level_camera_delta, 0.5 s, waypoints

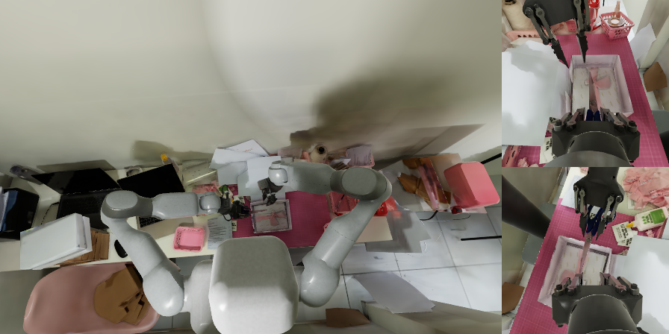R 59 1183 292, -15 97 -18, -40 11 91, 35. L -26 1232 250, 62 78 4, 6 -1 -100, 33. Camera 1364, -1 92 38, 100 1 0

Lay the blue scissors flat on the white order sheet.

R535495510501500500501 L450510480499542500467
